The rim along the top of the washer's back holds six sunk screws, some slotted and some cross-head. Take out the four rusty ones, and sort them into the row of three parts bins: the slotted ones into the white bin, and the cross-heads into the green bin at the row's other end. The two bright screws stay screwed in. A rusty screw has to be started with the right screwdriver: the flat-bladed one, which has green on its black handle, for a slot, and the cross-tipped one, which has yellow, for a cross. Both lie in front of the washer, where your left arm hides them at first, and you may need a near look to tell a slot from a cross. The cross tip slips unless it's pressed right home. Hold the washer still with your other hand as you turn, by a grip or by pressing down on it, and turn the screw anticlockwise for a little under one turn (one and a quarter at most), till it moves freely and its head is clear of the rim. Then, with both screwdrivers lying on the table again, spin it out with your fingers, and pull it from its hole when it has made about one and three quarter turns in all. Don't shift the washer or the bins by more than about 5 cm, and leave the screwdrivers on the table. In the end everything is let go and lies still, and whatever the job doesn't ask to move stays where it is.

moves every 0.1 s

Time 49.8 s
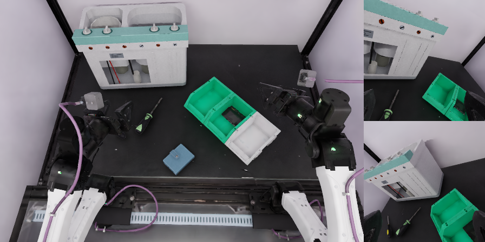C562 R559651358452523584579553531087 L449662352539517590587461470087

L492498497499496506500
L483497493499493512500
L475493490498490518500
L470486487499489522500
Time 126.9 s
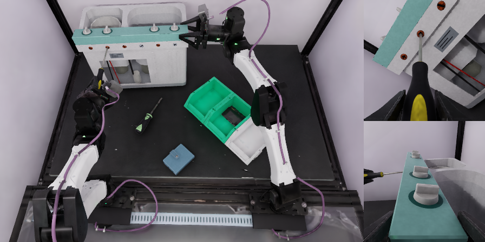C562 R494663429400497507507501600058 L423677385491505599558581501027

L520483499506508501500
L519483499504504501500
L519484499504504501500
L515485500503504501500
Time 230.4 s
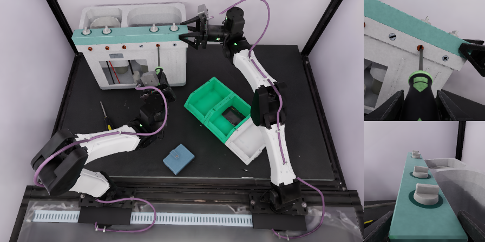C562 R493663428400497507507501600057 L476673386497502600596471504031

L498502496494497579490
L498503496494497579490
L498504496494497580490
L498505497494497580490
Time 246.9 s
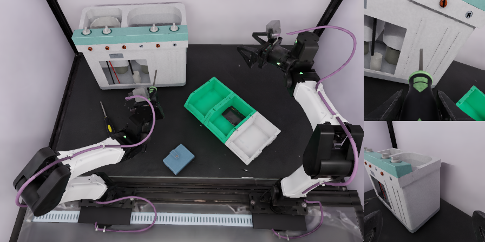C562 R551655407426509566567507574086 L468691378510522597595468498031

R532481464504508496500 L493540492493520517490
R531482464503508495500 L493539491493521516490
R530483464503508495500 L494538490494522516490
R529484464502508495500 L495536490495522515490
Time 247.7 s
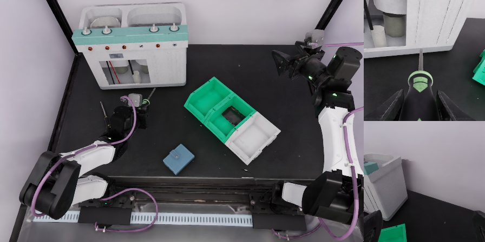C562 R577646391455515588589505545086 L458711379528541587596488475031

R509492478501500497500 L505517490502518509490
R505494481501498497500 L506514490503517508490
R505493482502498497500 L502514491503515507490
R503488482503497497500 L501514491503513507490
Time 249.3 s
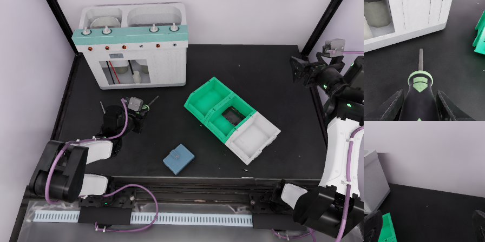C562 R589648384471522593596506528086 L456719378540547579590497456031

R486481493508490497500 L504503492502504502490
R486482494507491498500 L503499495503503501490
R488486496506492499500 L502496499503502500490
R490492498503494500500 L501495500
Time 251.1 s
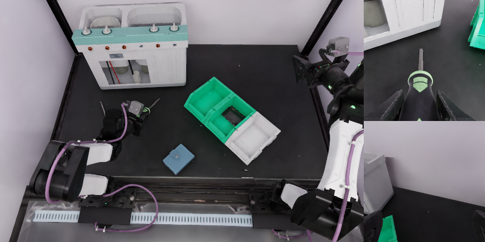C562 R591643380469518593595502531086 L457722375542546578588499453031

R527492481498512499500 L498515500
R511493487499506499500 L498514502
R501499493 L499513503504499499500
R500503497 L499518502503499499500
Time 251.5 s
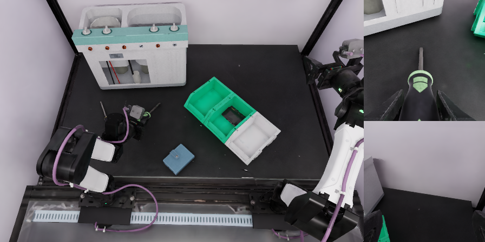C562 R596640377476518595597502524086 L456728374542548577588499453031

R500502497 L499518500
R500501497 L499513501503500499500
R500500498 L499506502504500499500
R499500498 L499506502
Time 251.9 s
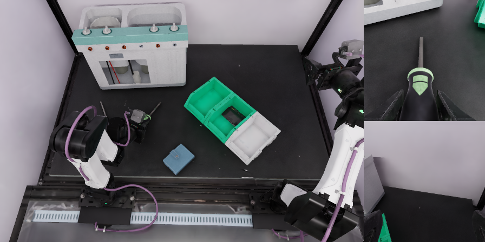C562 R596641377476519595597502524086 L456733374542546578588499453031

L498506501
L498508501
L498509500
R501502501 L498511499
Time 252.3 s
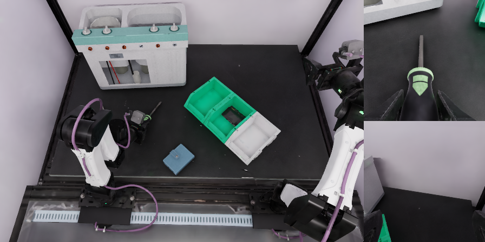C562 R595640376477519595597501524086 L456735374543544579588499452031

R501502501 L497511498
R501502501 L497510498
R501502501 L498507498
R500502501 L498506498
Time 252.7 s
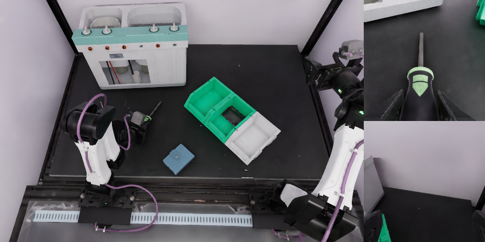C562 R595640376477519595597501523086 L456736374543544579588499452031

R500502501 L498505498
R500502501 L498505499
R501502501 L498505499
R501502501 L498505499
R501502501 L498505499
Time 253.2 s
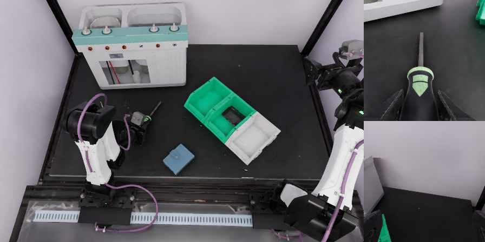C562 R595640376477519595597501523086 L456736374543544579588499452031

R500502501 L498504499
R500502501 L498504499
R500502501 L499503499
R501502501 L499503499
R501502501 L500503499
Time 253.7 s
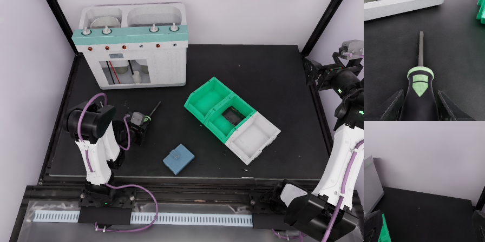C562 R595640376477519595597502523086 L456737374543544579588499452031

L500503499
L499503499
L500503499
L500503499
L500503499
L499503499
L499503499
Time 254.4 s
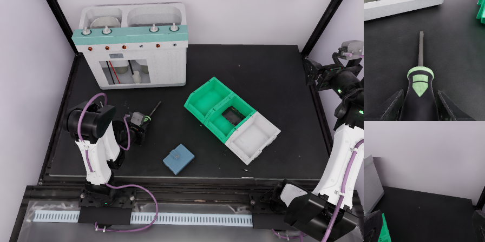C562 R596641376477519595597502523086 L456737374543544579588500452031

L500502499498500501521
L500502499498500501521
L500500500499500500514
L500494503
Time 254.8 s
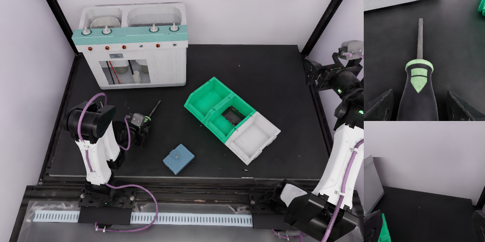C562 R596641376477519595597502523086 L456739373543547577588499452051

L500494503
L500494503
L500474503
L500455503
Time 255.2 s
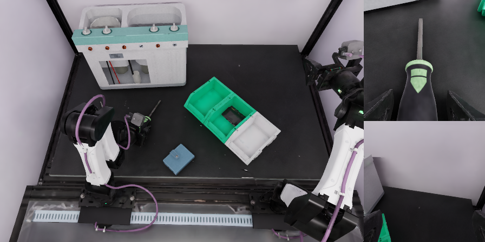C562 R596641376477519595597502523086 L456735373543546578588499452051

L493439508507499503475
L486444510507499508475
L476473510504498515484
L470490511502498519500
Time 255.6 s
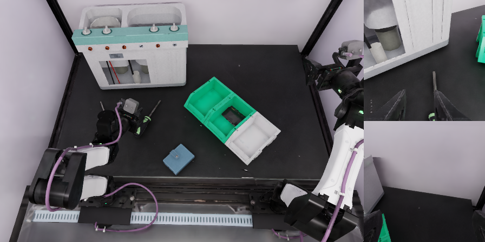C562 R596641376477519595597502523086 L451712378539533586589512456027

L469491514506498521500
L471479518511499522500
L474465522516500523500
L475458524519500523500
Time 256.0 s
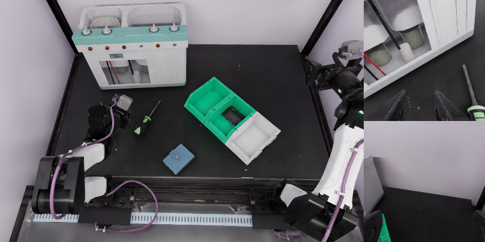C562 R596641376477519595597502523086 L441708383527533590586533462027

L474457524519500524500
L473458523518499525500
L473457524518498525500
L474456524518497526500
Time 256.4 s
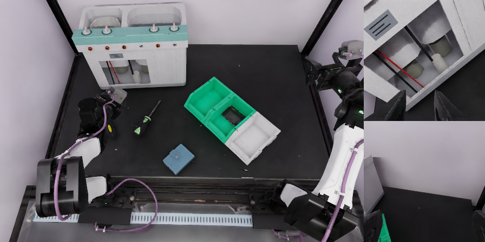C562 R596641376477519595597502523086 L432697388518524595577557471027

L473456524517496526500
L472456525516494527500
L470455525516493527500
L469454525516492527500
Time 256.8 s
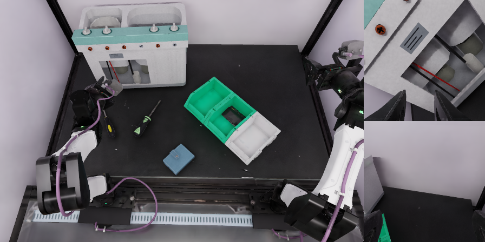C562 R596641376477519595597502523086 L424687394509516598561577482027

L469455525516491528500
L469456525515490528500
L474461525513492527500
L478466524511493525500
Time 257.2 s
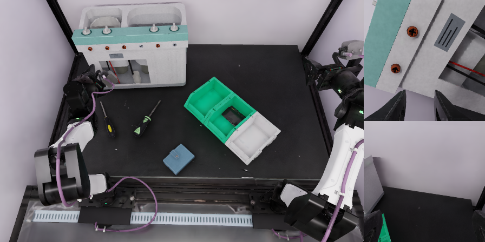C562 R596641376477519595597502523086 L416678401499508600541591493027

L483472522509495522500
L489479516507496516500
L492483515506497513500
L494485515506498512500
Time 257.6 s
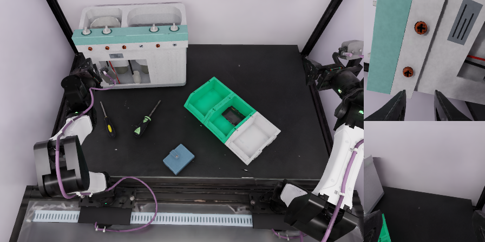C562 R596641376477519595597502523086 L413676405496506600527596495027

L495486516506498511500
L496486516506499510500
L497485515506499510500
L498484515506499510500
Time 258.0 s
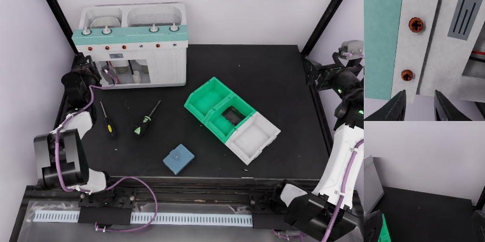C562 R596641376477519595597502523086 L412676407495506600519598495027

L498485515506499509500
L498486512506499506500
L498487509505499504500
L499487507505500503500
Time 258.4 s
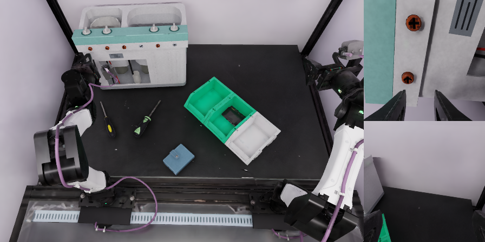C562 R596641376477519595597502523086 L412675410494505600513599495027

L499486506506500502500
L499487506506500501500
L500487506505500501500
L500489505505500501500
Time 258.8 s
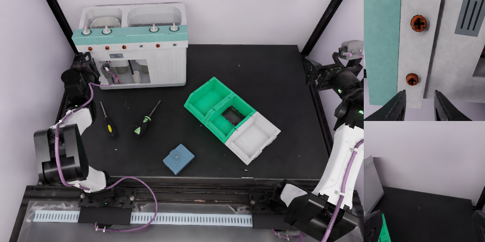C562 R596641376477519595597502523086 L411674411494503600512599498027

L500491503504500500500
L500496501
hold
hold
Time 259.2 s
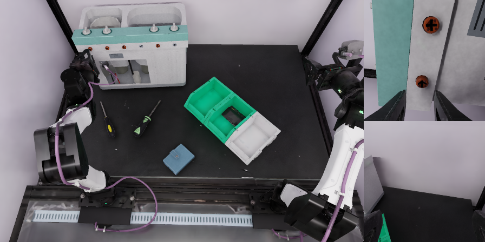C562 R596641376477519595597502523086 L411672411494499600511599501027

hold
L500502500
L501502500
L500502500
L500502500
L501502500
L501502500
L500502500
L501502505
L501502508
L501501511
L500499510
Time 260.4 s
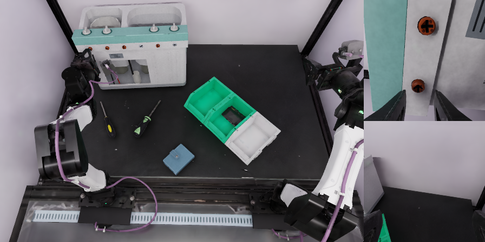C562 R596641376477519595597502523086 L411673413494500600511599500027

L500497510
L500497508
L501498508
L500499507
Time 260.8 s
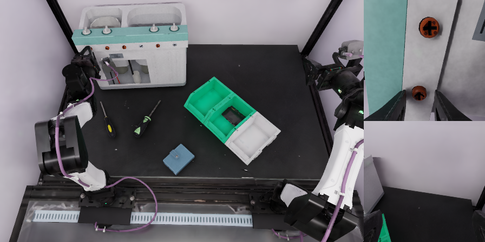C562 R596641376477519595597502523086 L411672416494500600511599500027

L500499505
L500498503
L500498501
L500497501
L500498501
L500498501
L500498501
L500497501
L500497501
L500498501
L500497501
L500498501
L500498501
L501498501500500500490
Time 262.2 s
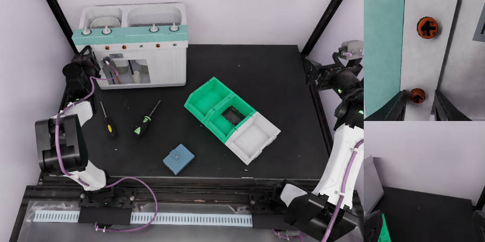C562 R596641376477519595597502523086 L411672417494500600511599500025

L501498501500500500490
L501499500500500500477
L501499500500500500483
L501499500500500500488
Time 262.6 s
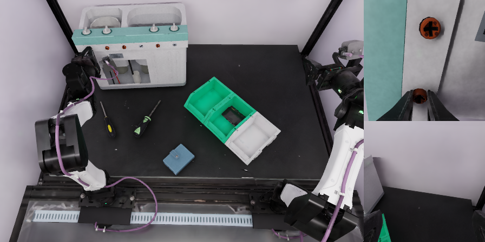C562 R596641376477519595597502523086 L411672417494500600511599501013

L501500500499500500488
L501499500500500500488
L501499500501500479490
L501499500502501458490
L501499500503501440490
L501499500503502430490
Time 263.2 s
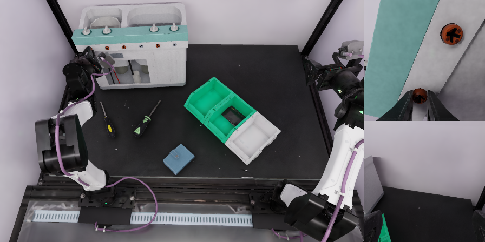C562 R596641376477519595597502523086 L411672417494500600543590502013

L501499499504502425490
L501499499504502422490
L501499499504502421490
L500498499504502420490
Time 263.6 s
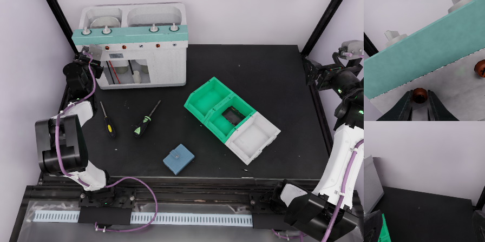C562 R596641376477519595597502523086 L411673417494501600591541505013

L500498499505501420490
L500498499505501420490
L499498499505501420490
L499498498505501421490
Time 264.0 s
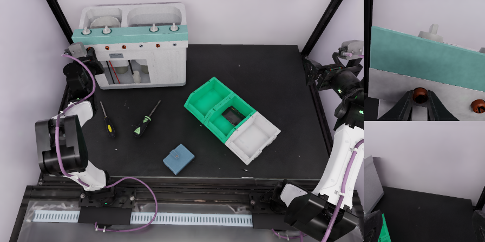C562 R596641376477519595597502523086 L412673416495501600595469505013

L499499498504501421490
L498499498504501421490
L498499498504501421490
L498499498504501421490
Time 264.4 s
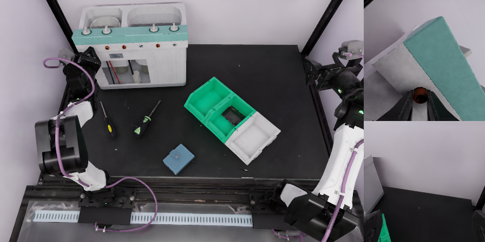C562 R596641376477519595597502523086 L412673416495501600550413503013

L497499498503500442514
L497500498502500462509
L497500499502500480508
L497500499501499490500
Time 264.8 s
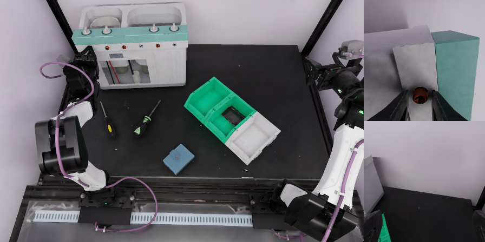C562 R596641376477519595597502523086 L412673416495501600513401501022

L497500499501499496500
L497499499
L498500499
L498500499500499522500
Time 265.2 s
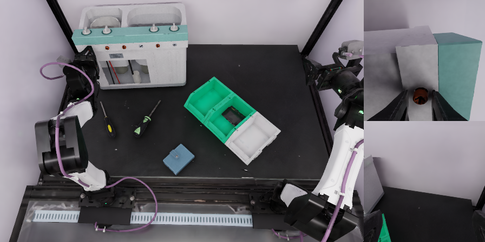C562 R596641376477519595597502523086 L412673416494501600509400501022

L499500499498499543500
L499500499497499562500
L500500499497499572500
L500500499496499578500
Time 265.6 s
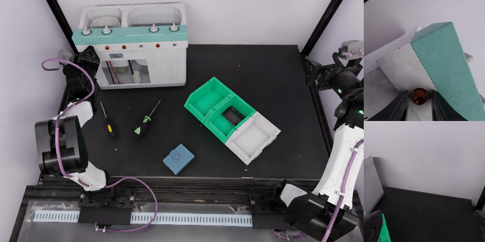C562 R596641376477519595597502523086 L412672416494500600555416503022

L501501499496499580500
L501501499496499582500
L501501499496499582500
L500501499496499583500
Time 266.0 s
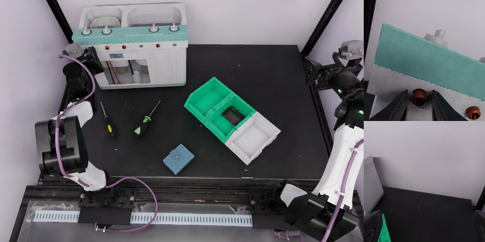C562 R596641376477519595597502523086 L412672416495500600596473505022

L500501499496499583500
L500501499496499583500
L501501499496499582500
L501501499496499582500
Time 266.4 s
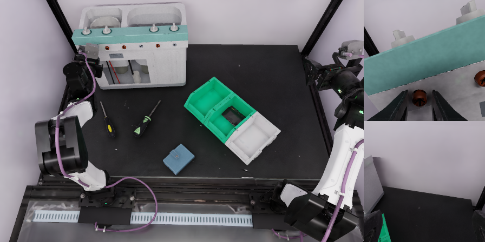C562 R596641376477519595597502523086 L412672416494501600589545505022

L501501499496499582500
L501501499496499582500
L501501499496499582500
L501501499497499561479
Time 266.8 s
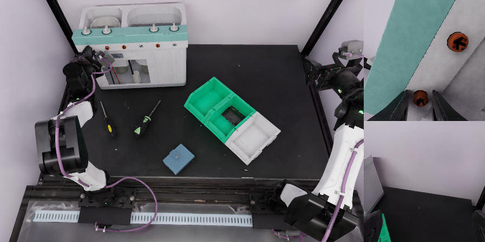C562 R596641376477519595597502523086 L412672416494501600537593501018

L501501499498500540479
L501501499499500522488
L500501499500500512488
L501501499500500507488
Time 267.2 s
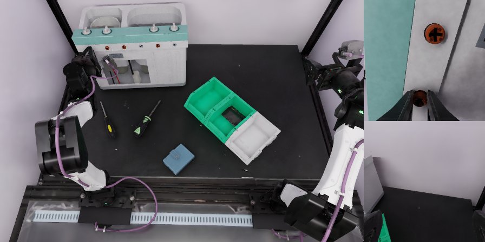C562 R596641376477519595597502523086 L412672416494501600515599500013

L500501499501500484490
L501501499502501462490
L500501499503501441490
L500501498504501429490
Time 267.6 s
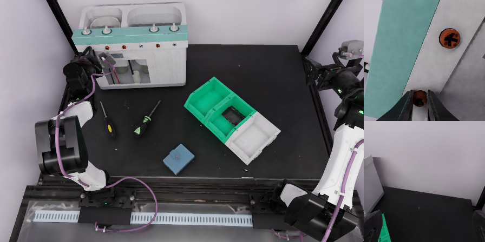C562 R596641376477519595597502523086 L412672416494501600542591502013

L500501498504501423490
L500501498504502420490
L500501498504502418490
L500501498504502418490
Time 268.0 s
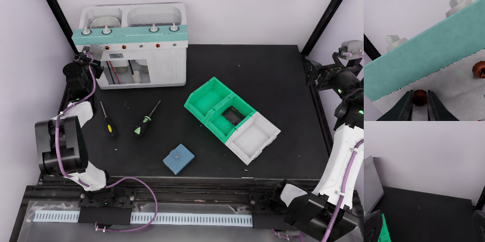C562 R596641376477519595597502523086 L412672416494500600590543505013

L501502498504502417490
L501502498504502417490
L502502498504502417490
L502502498504502417490
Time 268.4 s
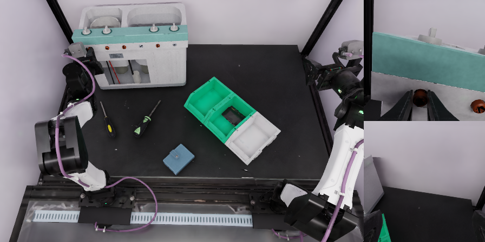C562 R596641376477519595597502523086 L411672416494500600598481506013

L501502498504502417490
L501501498504502417490
L501501497504502418490
L502501498504502418490
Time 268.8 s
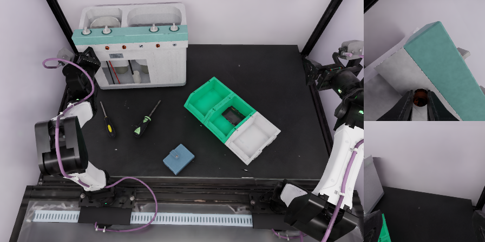C562 R596641376477519595597502523086 L411672416494500600560420504013

L501501496503502439490
L501501495502502460490
L501501493501501477490
L503501491501501487490
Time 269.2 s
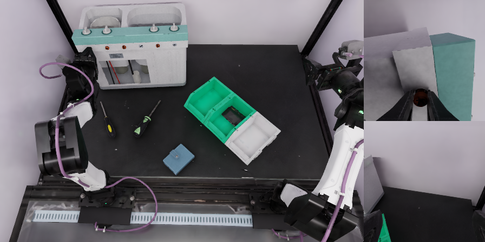C562 R596641376477519595597502523086 L411673416493500600516401501013

L503500491501501492490
L503500492500501495490
L503500493500501496490
L503500494500501497490
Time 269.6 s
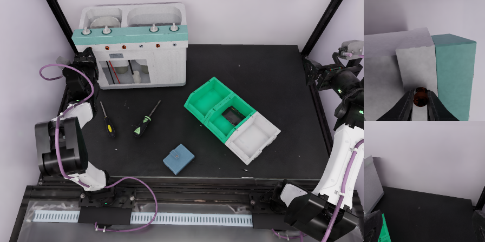C562 R596641376477519595597502523086 L411673415493500600512401501013

L503500494
L502500493
L502500494
L502500496
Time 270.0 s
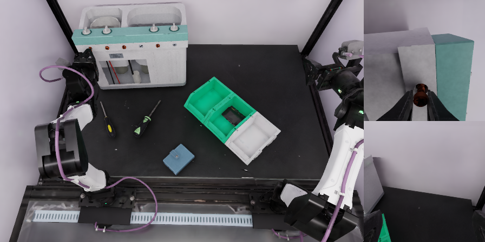C562 R596641376477519595597502523086 L412673414493500600511401500013

L502500499
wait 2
L502500500
L502500500
L502500500
hold
L502500500
hold
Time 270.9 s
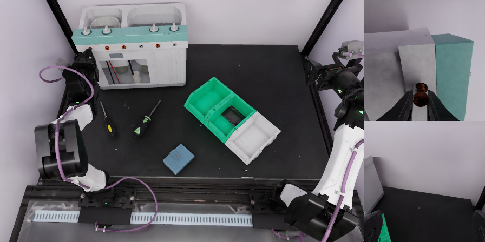C562 R596641376477519595597502523086 L412673413493500600510401500013

hold
L502501495
L502501489
L502501483
L501501481
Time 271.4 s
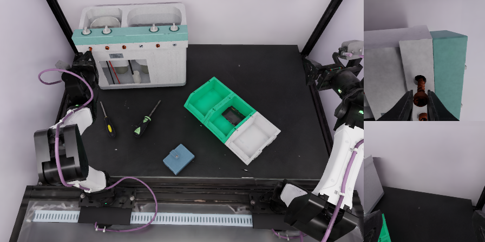C562 R596641376477519595597502523086 L413672410495499600510401500013

L504502473499500501490
L507505466498499502490
L508508463496499503490
L519508475495500507490
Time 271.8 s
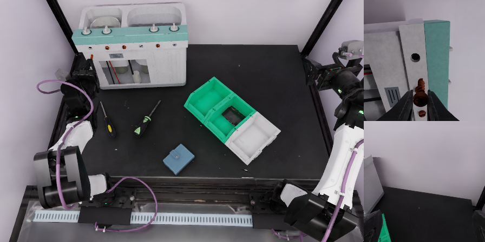C562 R596641376477519595597502523086 L416670399497497600511401498013

L529511489492501511490
L539518499489502514490
L526522502489499512490
L521519502490497513490
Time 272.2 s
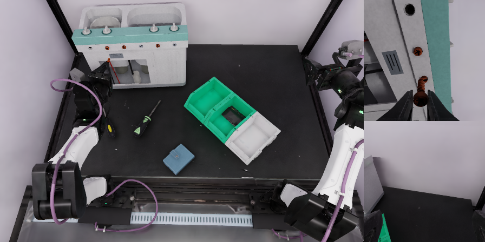C562 R596641376477519595597502523086 L431672396508503600520402502013

L521513502492496515490
L529510502493498517490
L523504503495498515490
L519500505496497515490
